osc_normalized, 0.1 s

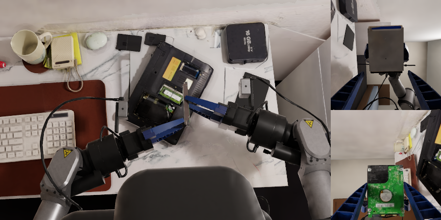R 322 -78 190, 41 91 -2, 0 -2 -100, 73. L 267 -48 189, 33 -95 1, 0 1 100, 88. Camera 117 -7 1188, 19 -1 -98, -5 -100 0

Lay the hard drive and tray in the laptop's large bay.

[0.000, 0.000, 0.000, 0.000, 0.000, 0.000, -0.14, -0.002, -0.018, 0.002, 0.000, 0.000, 0.000, -0.71]
